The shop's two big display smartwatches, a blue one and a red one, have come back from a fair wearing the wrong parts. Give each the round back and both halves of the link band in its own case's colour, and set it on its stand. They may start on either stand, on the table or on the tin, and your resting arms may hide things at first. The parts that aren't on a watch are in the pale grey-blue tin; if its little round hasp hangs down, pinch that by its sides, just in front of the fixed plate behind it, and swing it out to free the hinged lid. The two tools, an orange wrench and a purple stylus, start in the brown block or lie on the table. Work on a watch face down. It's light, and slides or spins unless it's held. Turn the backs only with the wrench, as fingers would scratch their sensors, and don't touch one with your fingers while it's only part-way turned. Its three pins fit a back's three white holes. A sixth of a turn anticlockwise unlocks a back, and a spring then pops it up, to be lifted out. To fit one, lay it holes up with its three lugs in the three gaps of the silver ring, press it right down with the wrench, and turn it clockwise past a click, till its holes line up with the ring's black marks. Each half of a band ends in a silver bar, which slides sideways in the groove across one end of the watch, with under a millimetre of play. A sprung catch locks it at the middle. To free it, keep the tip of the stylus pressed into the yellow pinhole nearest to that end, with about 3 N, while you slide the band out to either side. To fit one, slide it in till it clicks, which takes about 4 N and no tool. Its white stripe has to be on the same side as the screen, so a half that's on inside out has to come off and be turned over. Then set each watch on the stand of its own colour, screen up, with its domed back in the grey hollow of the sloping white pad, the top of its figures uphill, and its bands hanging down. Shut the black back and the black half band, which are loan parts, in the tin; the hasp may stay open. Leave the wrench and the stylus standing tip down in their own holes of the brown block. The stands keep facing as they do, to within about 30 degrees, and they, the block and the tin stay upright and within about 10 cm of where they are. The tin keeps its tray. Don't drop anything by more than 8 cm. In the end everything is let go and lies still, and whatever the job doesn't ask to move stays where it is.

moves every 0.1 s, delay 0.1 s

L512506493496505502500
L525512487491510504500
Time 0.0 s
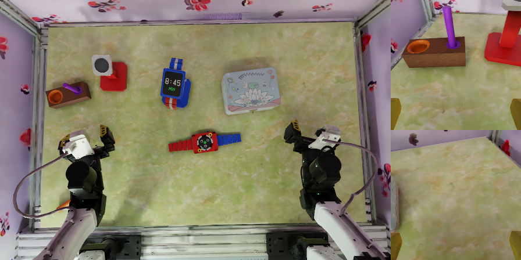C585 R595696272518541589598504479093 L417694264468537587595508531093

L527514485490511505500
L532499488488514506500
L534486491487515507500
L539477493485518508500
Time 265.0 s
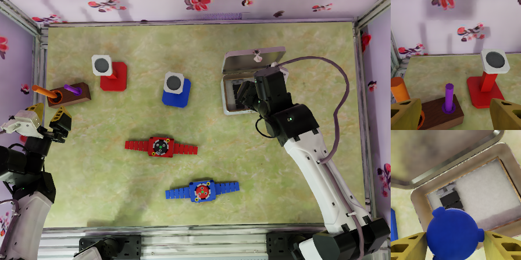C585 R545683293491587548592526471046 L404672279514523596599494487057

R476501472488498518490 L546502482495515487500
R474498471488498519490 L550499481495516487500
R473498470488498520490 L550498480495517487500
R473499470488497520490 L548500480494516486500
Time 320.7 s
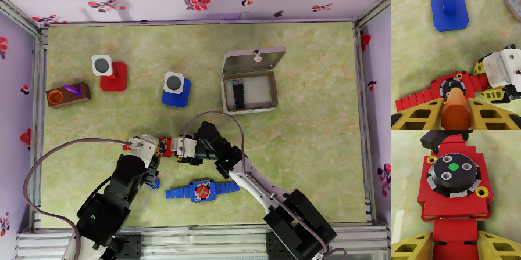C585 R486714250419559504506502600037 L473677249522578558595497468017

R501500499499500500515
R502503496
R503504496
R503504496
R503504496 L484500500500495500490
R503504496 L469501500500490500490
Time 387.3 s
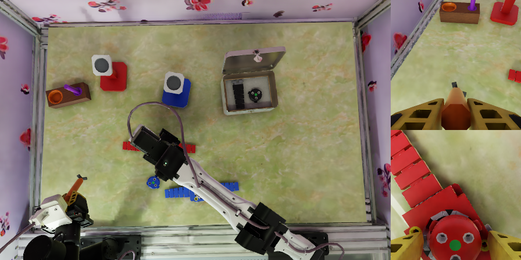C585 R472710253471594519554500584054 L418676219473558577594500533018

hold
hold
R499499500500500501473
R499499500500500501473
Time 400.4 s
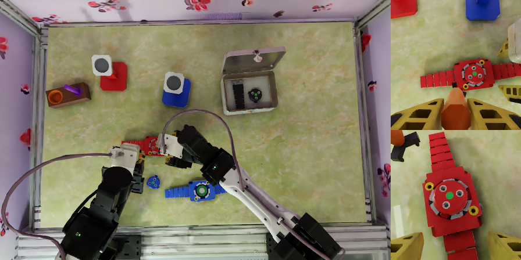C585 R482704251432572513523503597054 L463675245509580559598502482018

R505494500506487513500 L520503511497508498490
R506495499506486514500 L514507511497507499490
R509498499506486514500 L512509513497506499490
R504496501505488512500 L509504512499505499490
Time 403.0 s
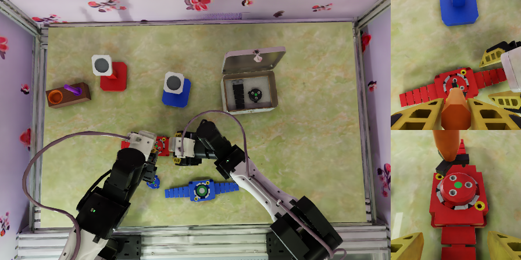C585 R484708250418557503504500600054 L471678251517582554596499471018

R497512505499500498500 L501507503
R495507506 L501510503
R494502507500500500500 L501513503
R494500507 L501516502498501501490
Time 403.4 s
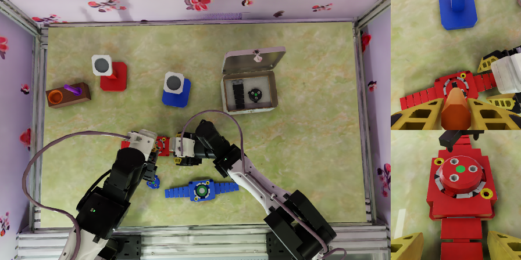C585 R485713250419559501503502600054 L471677252518581556596499471018

R494501507 L500517502
R495500505 L500517501
R495498505 L501516502
R495496505501500500467 L501515500
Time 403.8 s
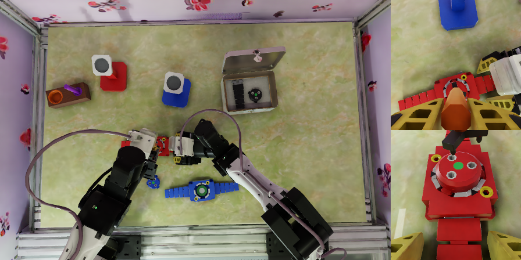C585 R484715250420559501503503600054 L471679253518581556595499470018

R495496505501500500467 L500514499
R496496505501500500482 L499512498
R496496504501500500486 L499511498
R497498504500500500486 L499510498
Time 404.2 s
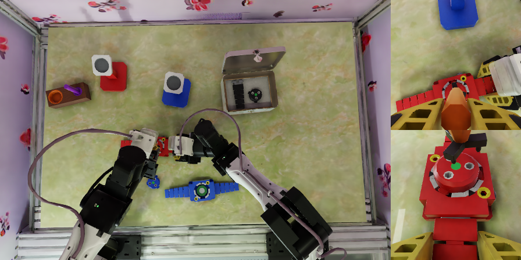C585 R484715250419559501503502600035 L471680253518581556595499470018

R498499503500500500486 L499510498
R498499502 L499510498
L500509498
L500507499
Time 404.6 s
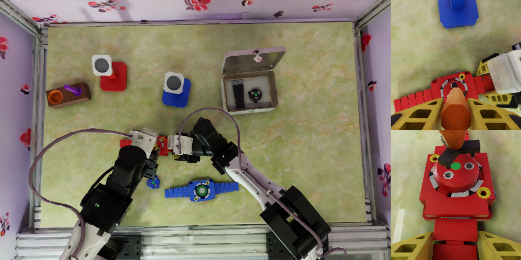C585 R483715251419559501503502600035 L471682253518582555595499470018

L500503499
hold
hold
hold
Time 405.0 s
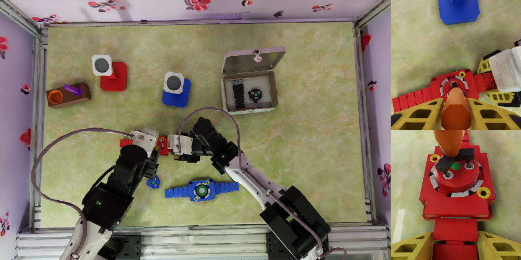C585 R483715251419559501503502600035 L471683252517582554595500470018

L498500501500502500490
L496501502500503500490
L496501502
L498501501
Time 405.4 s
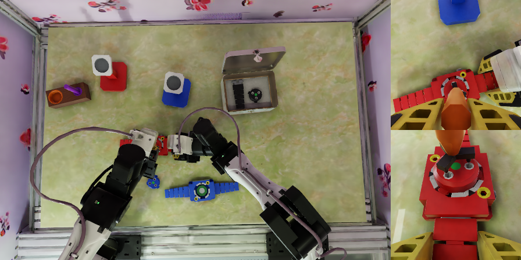C585 R483715251420559501503503600035 L470683253518582554595499469018

hold
hold
hold
hold
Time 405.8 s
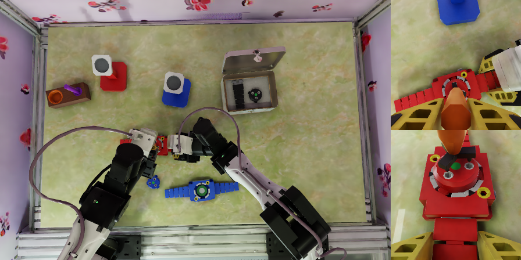C585 R483715251420559501503503600035 L470683253519582553594499467018

hold
hold
L500500501
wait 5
L500501501
L500503501499499501490
L500503501
hold
hold
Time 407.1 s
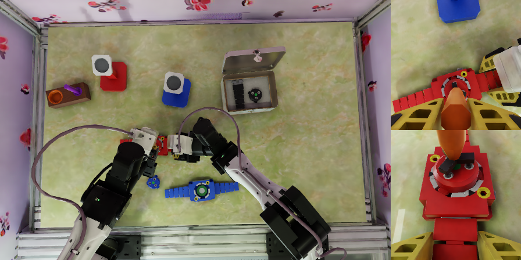C585 R483715251419559501503502600035 L470685253519583552594500467018

L500497501
L500499501
L501500501
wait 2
L500502502499500501490
L500504502
L500506503498500501490
L501505503498500501490
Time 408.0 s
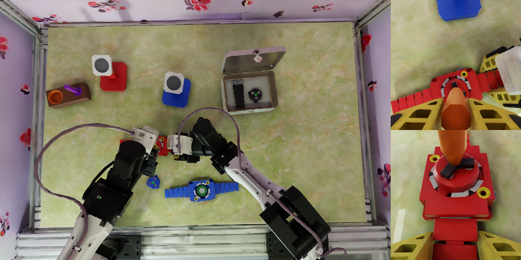C585 R483715251420559501503502600035 L470686253518584551594500467018

L501506503498500501490
L502506503497500501490
L502505503497500501490
L502505503497500501490
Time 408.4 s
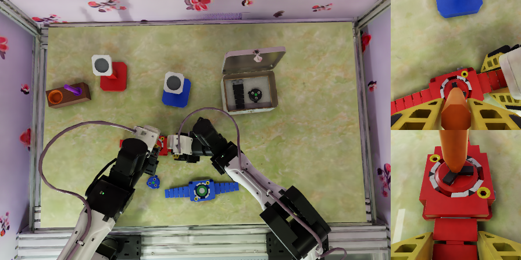C585 R483715251420559501503502600035 L470688254518585550594500467018

L500505501
L500504500
L500504499
L500504499
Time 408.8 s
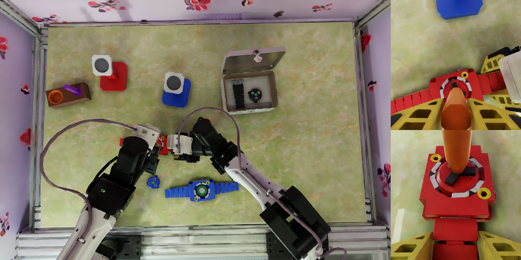C585 R483715251420560501503502600035 L471688255517585549594500467018

L500504499
L500504499
L500504499
L500504499
L499504498
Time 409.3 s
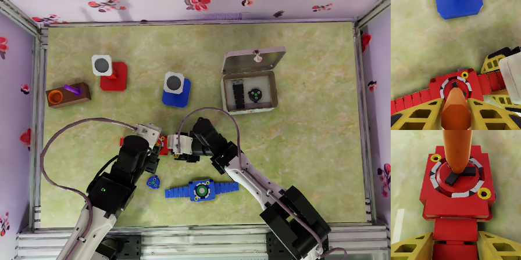C585 R483715252420560501503502600035 L471688255517586549594500467018

L499504498
L499504498
L499504498
L499504498
L503504497499508501490
L507504495499516501490
L506504494499523501490
L506504493499528500490
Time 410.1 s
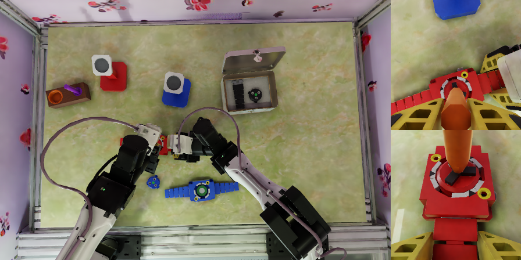C585 R483715252420560501503502600035 L471688255519586548593501462018

L505504492498531500490
L505504491498532500490
L505504490499533501490
L505504489499533501490
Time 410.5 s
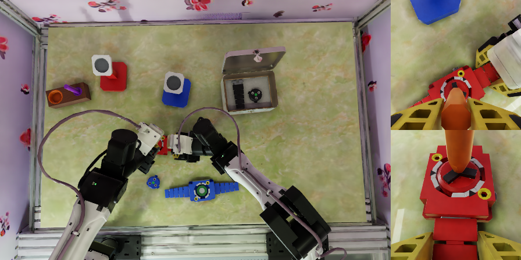C585 R483715252420560502503502600035 L471688255531586542581500441018

L504504489499534501490
L503504488499534501490
L503504488499534500490
L503504487500534501490
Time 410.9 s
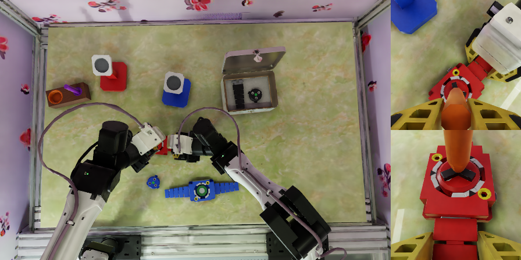C585 R483715252420560502504502600035 L471688255541586531562499421017

L502504487500534501490
L502504487500534501490
L500504487499534500490
L500504486499534500490
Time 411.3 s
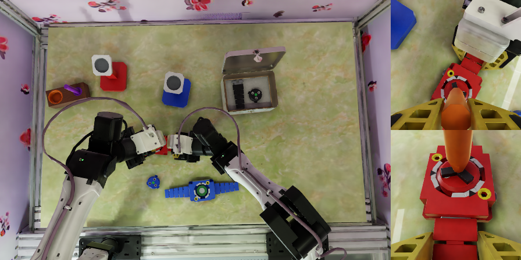C585 R483715252420560502504502600035 L472688254548586518537499407017

L500503492499526500490
L500503498500517500490
L499503498500510500490
L499503497500507500490
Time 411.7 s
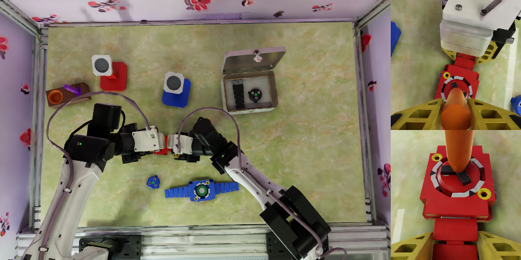C585 R483715252420560502504502600035 L472688254551586507517498402018

L499500496502505500490
L499496496503504500490
L499493495503504500490
L499490494504503500490
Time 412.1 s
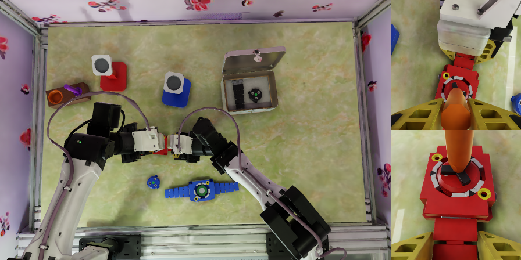C585 R483715252420560502504502600035 L472688254552585506515498401018

L498484493506503499490
L498479491508503499490
L498478491508503499490
R501500500 L498476492509503499490
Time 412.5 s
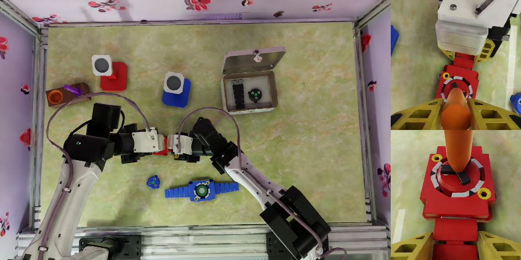C585 R483714251419559501503503600035 L472688253551585507515499401018

R502501501 L499476493509503499490
R502501501 L499476493509503498490
R502501501 L499476492509502498490
R503502503501502498490 L499478490508502498490
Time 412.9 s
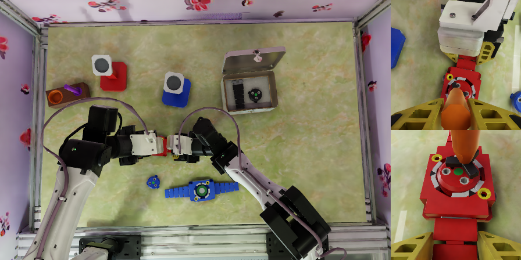C585 R483714251418558499501503600035 L472684253552585511514504401018

R503502503501502498490 L498480489507502499490
R503502503501502498490 L498482490505502499490
R503501503 L499486490504502499490
R502501503 L499488491503501499490
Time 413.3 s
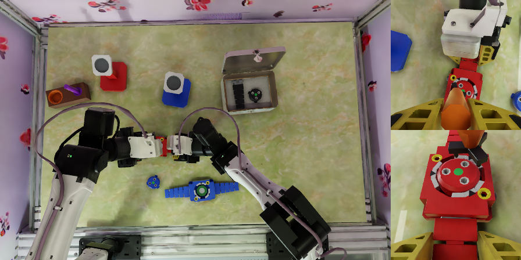C585 R483714250419558499501503600035 L471681253552584514513508401018

R502500503 L499488491503501499490
R501499502 L498488491503501499490
L499488491503501499490
L499490492
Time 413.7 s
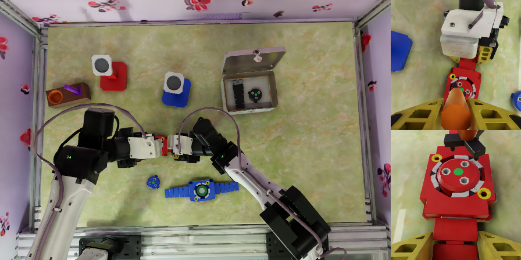C585 R483715251419559500502503600035 L471680253552584515513509401018

L499495493
L499500495
L500503496
L500502497
